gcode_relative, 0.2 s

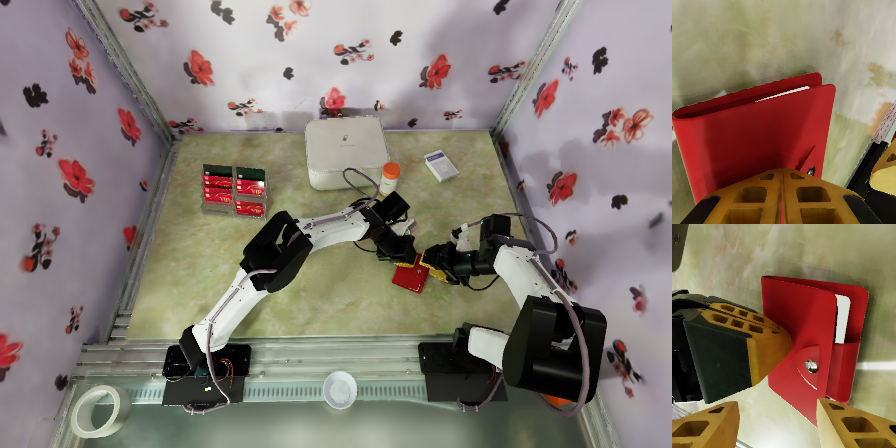R 212 -244 71, 26 61 -75, -31 -68 -66, 39. L 240 -210 25, -31 -66 -69, -28 -63 73, 0. Camera -113 -2 851, 50 -1 -86, -1 -100 0

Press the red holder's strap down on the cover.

T1 G91 G1 X0.0 Y0.0 Z0.0 A0.0 B0.0 C0.0 S40.1
T2 G91 G1 X0.1 Y2.3 Z10.4 A0.2 B0.1 C0.2 S0.0
